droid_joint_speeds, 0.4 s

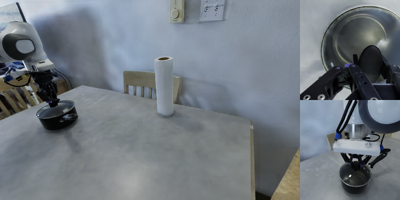R joints 23 29 2 -108 -1 137 76, 576 267 115, -1 0 -100, 79 61 -1, 36. Camera 271 -469 428, 75 46 -47, 49 -87 -7

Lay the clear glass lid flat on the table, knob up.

[0.00, -0.30, 0.01, 0.02, 0.01, -0.32, 0.00, 1.00]
